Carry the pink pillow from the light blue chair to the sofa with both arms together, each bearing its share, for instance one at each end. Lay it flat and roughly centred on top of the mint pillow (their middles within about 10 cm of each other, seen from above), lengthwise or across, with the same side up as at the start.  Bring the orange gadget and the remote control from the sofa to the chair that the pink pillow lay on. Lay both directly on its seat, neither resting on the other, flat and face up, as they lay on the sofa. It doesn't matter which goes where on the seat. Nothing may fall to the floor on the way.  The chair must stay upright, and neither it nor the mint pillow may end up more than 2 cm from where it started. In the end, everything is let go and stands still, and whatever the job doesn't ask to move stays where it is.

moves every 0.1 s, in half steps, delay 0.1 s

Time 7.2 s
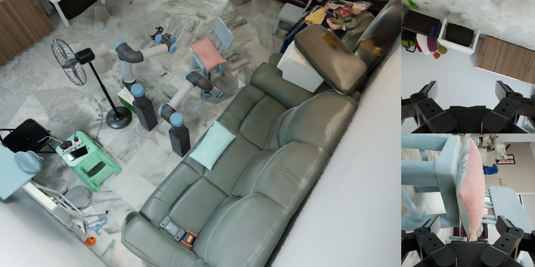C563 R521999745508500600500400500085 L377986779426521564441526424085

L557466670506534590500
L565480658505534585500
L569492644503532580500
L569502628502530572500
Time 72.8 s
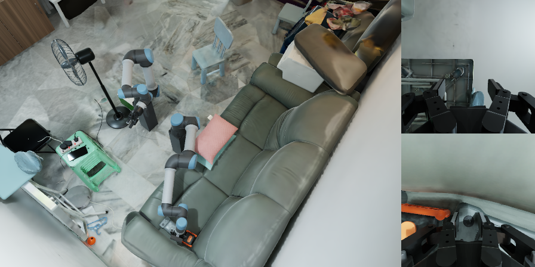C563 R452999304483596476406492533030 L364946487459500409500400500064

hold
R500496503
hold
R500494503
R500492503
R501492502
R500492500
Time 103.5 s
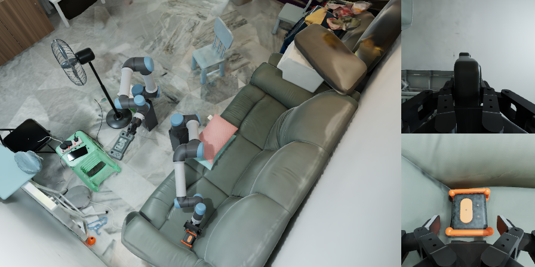C563 R479999310474581448411500546085 L364947465464500407500400499032

L476464573500514500490
L487478546500508500490
L494488526
L499494514
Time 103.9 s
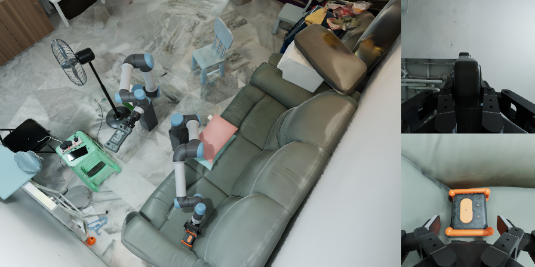C563 R479999310474581448411500546085 L360942475457500410500400500032

L501496507
L501498504
hold
hold
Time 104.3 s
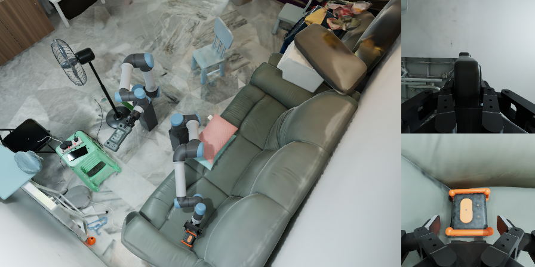C563 R479999310474581448411500546085 L360941476456500410500400500032

L513500502
L542502503500492500490
L587504509500484500490
L646506519500472500490
L707510535500460500490
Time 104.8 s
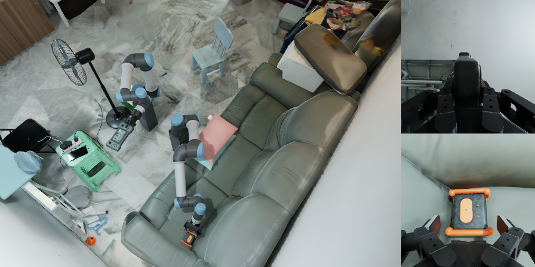C563 R479999310474581448411500546085 L364941477459500409500400500032

L764512560498448501490
L719510551498456501490
L751510579498450501490
L782510613500442500490
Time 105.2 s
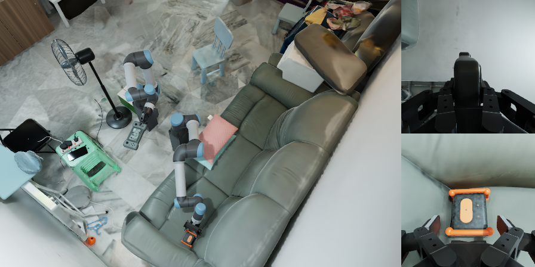C563 R479999310474581448411500546085 L394943483478500402500400500032

L730508598500452500490
L767510637500442500490
L696508608499458498490
L736512653499446498490
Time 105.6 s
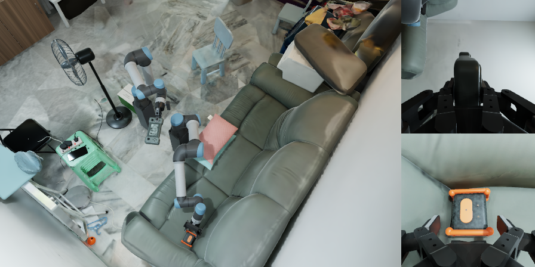C563 R479999310474581448411500546085 L421944495497500400501400500032

L677508622499458498490
L717512675500446500490
L666508640500458500490
L700510697500446500490
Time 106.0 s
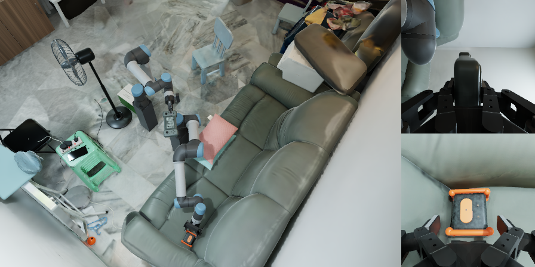C563 R479999310474581448411500546085 L446945511517500401501400500032

L652508657500458500490
L679510716500446500490
L634508670499458498490
L655510728499448498490
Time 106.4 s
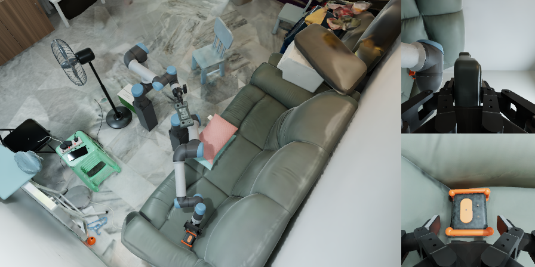C563 R479999310474581448411500546085 L467946533536500407501400500032

L615508679499460498490
L626510732500450500490
L626512774500442500490
L600510728500452500490
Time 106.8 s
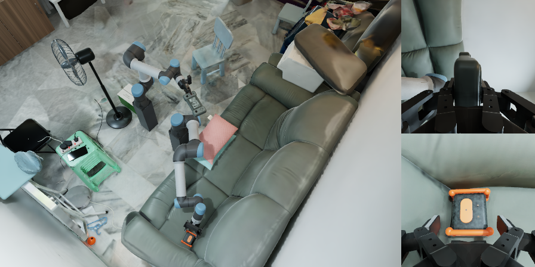C563 R479999310474581448411500546085 L483947557554500416500400500032

L593512758500448500490
L579512765500448500490
L557508710500458500490
L545510715500458500490
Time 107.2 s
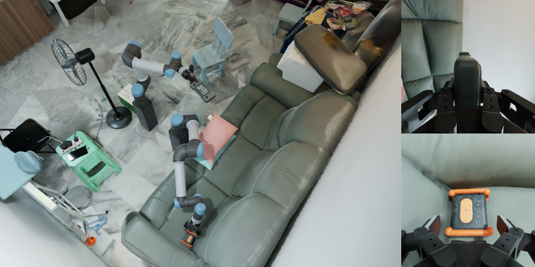C563 R479999310474581448411500546085 L494948588571500429501400500032

L534510698500462500490
L525510682502464499490
L518508646502472499490
L511506599502480499490
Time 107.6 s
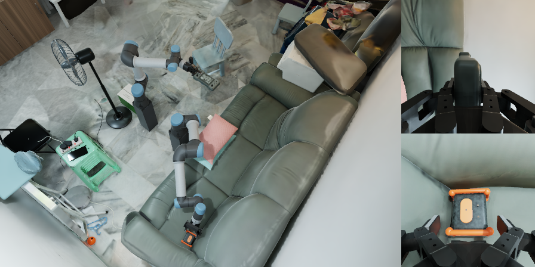C563 R479999310474581448411500546085 L499949612581500442501400500032

L507504560500488500490
L505502530500494500490
L505502515
L504502507
